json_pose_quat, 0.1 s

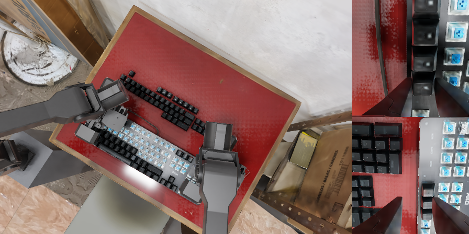R 295 -171 124, 4 3 -100, -100 -2 -4, 23. L 264 150 40, 7 -1 -100, -100 -6 -7, 16. Camera 292 -84 890, 8 6 -99, 53 -85 0
{"right": {"position": [0.295, -0.171, 0.124], "rotation": [0.025, -0.715, 0.698, -0.004], "gripper": 0.023}, "left": {"position": [0.264, 0.150, 0.040], "rotation": [0.019, -0.726, 0.687, -0.030], "gripper": 0.016}}

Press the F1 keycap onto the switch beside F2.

{"right": {"position": [0.295, -0.172, 0.124], "rotation": [0.025, -0.716, 0.698, -0.005]}, "left": {"position": [0.264, 0.150, 0.038], "rotation": [0.019, -0.726, 0.687, -0.029], "gripper": 0.022}}
